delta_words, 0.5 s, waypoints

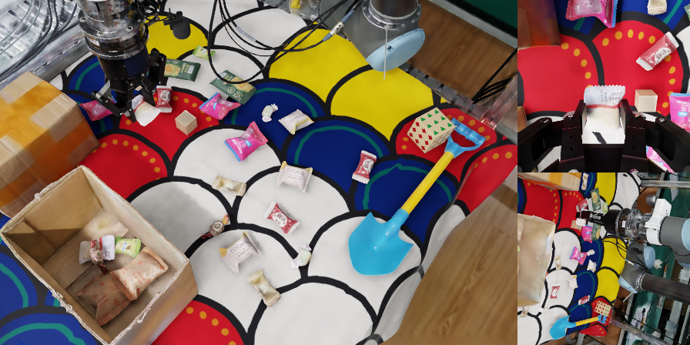R -186 633 487, 0 100 0, 65 0 76, 41. Camera 744, 4 87 49, 100 -4 0

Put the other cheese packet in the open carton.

R left 10 up 72 near 41 tipnear 2 tipleft 2 open 1
